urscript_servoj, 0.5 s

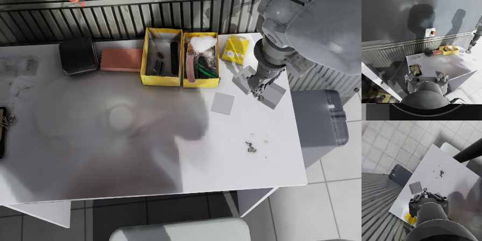R joints 70 78 -143 89 -51 40 20, 503 -225 58, 0 0 -100, -59 81 0, 15. L joints 133 -48 -112 -122 -52 35 49, 297 449 200, 75 -32 -58, -38 -93 2, 89. Camera 112 4 915, 36 -3 -93, -9 -100 0
servoj([1.2165, 1.3553, -2.4976, 1.5575, -0.8987, 0.7010, 0.3502]) # right
rq_move(212) # right
servoj([2.3296, -0.8382, -1.9553, -2.1378, -0.9113, 0.6186, 0.8559]) # left
rq_move(0) # left

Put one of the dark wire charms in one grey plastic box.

servoj([1.1545, 1.3976, -2.5081, 1.4314, -0.9018, 0.7266, 0.4216]) # right
rq_move(231) # right
